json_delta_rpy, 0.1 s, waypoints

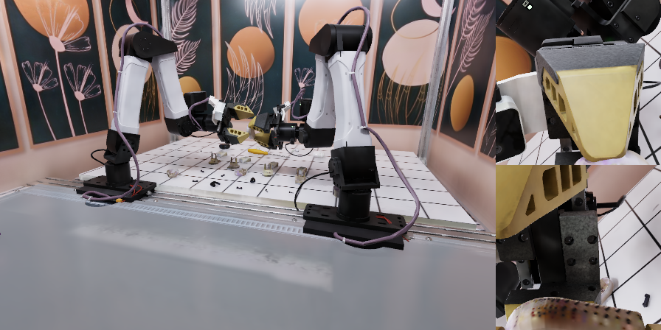R 254 -2 144, -1 100 -2, 68 -1 -73, 53. L 247 15 166, -1 -100 2, -68 -1 -73, 65. Camera -599 -283 295, 91 32 -28, 33 -94 0

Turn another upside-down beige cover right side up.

{"right": {"position": {"x": -0.1, "y": 0.0, "z": 7.1}, "rotation": {"roll": 0.9, "pitch": -2.6, "yaw": -0.7}, "grip": 0.14}, "left": {"position": {"x": 3.6, "y": -4.6, "z": -11.0}, "rotation": {"roll": 1.4, "pitch": 1.9, "yaw": 0.8}, "grip": 0.69}}
